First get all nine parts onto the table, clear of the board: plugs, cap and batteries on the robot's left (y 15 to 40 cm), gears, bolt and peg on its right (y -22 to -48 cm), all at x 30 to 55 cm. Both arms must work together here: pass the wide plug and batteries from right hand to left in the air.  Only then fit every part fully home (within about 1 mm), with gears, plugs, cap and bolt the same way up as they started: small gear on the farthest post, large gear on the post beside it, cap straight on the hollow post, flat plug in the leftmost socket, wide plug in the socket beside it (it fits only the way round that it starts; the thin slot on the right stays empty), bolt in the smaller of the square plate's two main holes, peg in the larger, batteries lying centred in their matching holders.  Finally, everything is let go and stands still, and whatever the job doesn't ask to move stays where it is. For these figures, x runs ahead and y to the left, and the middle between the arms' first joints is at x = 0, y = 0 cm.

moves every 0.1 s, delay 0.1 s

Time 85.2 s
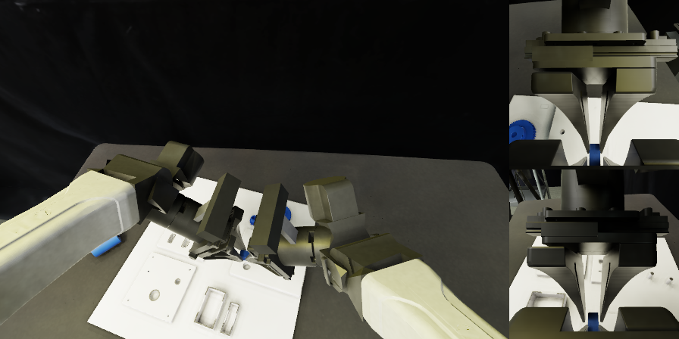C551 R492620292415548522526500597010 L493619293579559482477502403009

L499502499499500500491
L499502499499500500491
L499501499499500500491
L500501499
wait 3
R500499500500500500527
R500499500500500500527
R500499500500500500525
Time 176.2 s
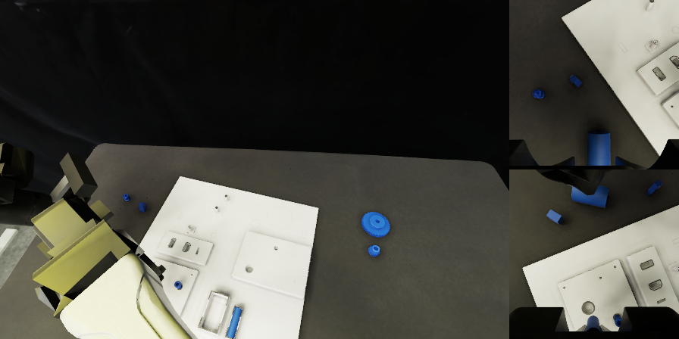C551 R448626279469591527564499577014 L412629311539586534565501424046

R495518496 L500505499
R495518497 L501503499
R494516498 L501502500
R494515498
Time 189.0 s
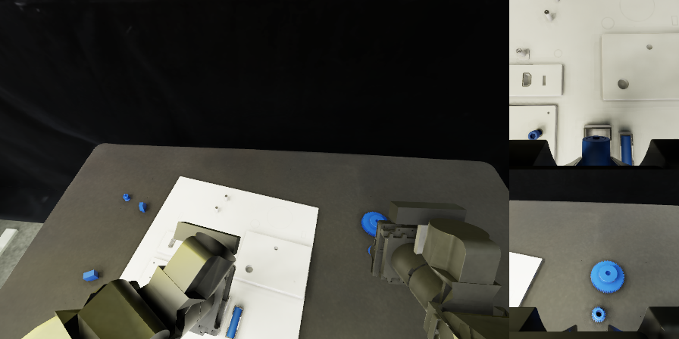C551 R560630299507560580600500491035 L477629275512588545596501472029

R504509506503499500500 L504505503
R503508504 L503505502
R504507504 L503505502
R503506504 L502504501
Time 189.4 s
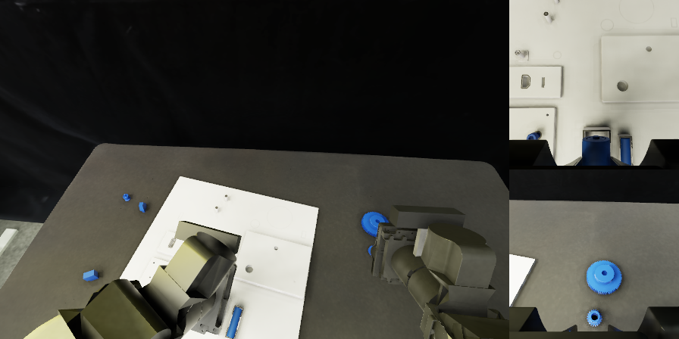C551 R562633300508559581599500490035 L477630275512588545596501472029

R501507504 L502502500
R500508503
R499506502
R499503501
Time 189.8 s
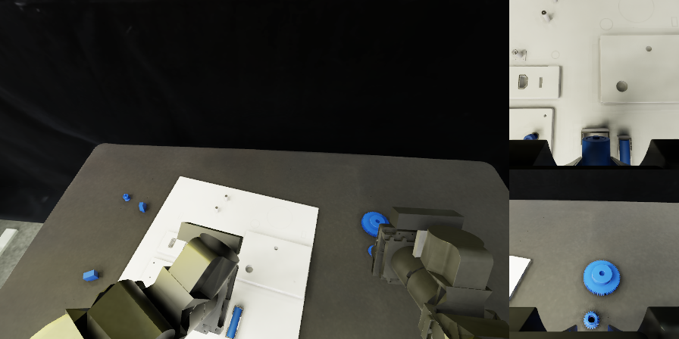C551 R562635301509558581599500490035 L478630275513588546596501472029

hold
hold
hold
hold
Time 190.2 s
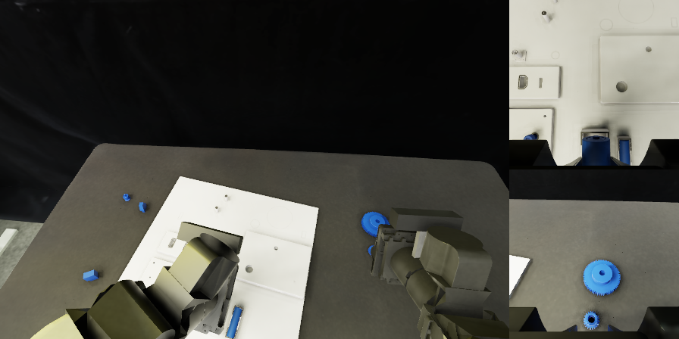C551 R562635301508558581600500490035 L478630275513588546596501473029

hold
hold
R499502503 L498501500
R500503505 L497502501499500501490
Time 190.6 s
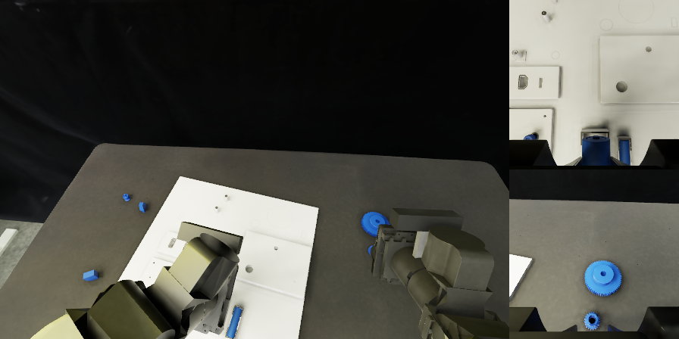C551 R562635301507558581600500492035 L478630275512588546596501473029

R500504509 L498505501
R501503513 L498508501498500502490
R501501515 L499509501498500502490
R501498516503499500500 L499509501498500502490
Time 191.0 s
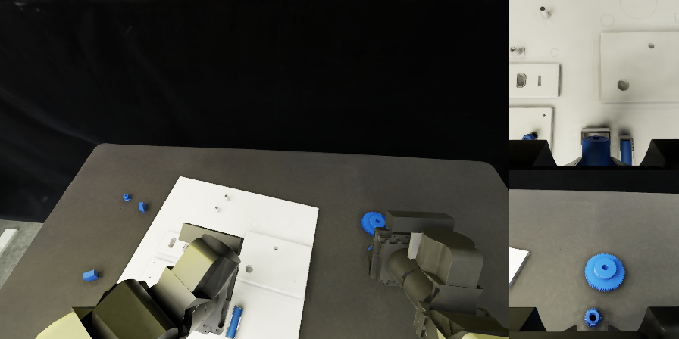C551 R562640301506561579600500492035 L478633275511589544596502472029

R501493515504499500500 L499505502
R501493513504500500500 L499503501
R501493512504500500500 L499503500499500501490
R501494511504500500500 L499504500
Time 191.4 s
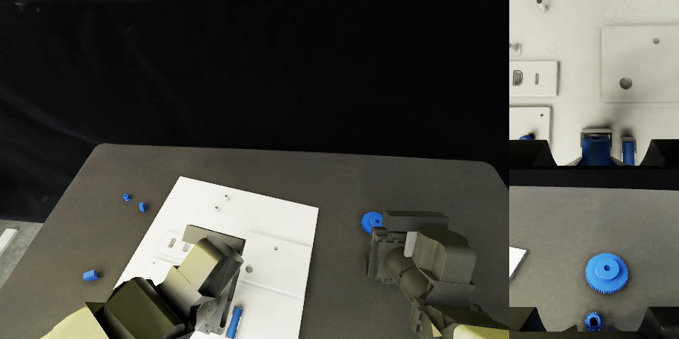C551 R562642302505560580600501493035 L478634275510590543596502473029

R501495509504500500500 L499505501498500501490
R502494508503501500500 L499506501
R502493507503501499500 L499505501
R501494506 L500503501
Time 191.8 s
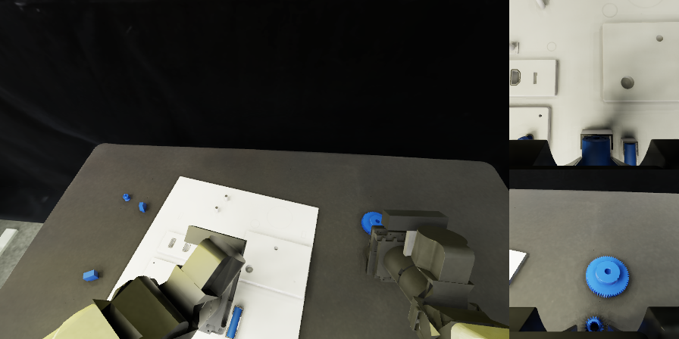C551 R562642303505559581600501493035 L477636275509590542596503473029

R501495505 L500501502
R501495505 L501501502
R501496504 L501500502
R501496504 L501500502
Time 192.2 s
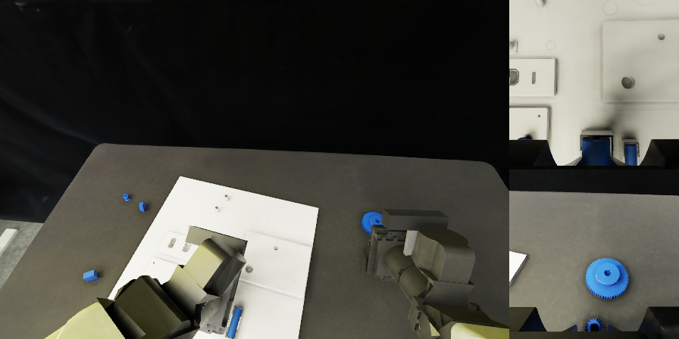C551 R562641304505559581600501493035 L477636275509590542596503473029

R501496504 L501499502
R501496503 L501499502
R501498502 L501499502
L501499502
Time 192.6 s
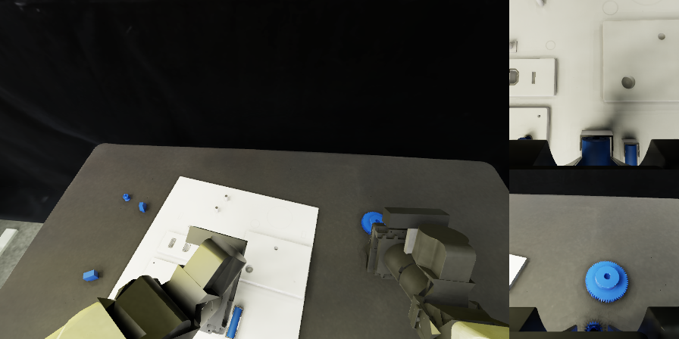C551 R562641305505558582600501493035 L477636275509590542596503473029

L501499502
L501499502
L501499502
L501499502
